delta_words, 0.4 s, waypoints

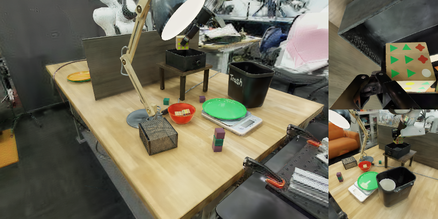R 83 178 951, -58 81 -1, 0 -1 -100, 56. Camera 434, -1 49 87, 100 2 0

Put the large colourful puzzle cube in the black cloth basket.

R right 2 away 1 tipaway 1 close 40
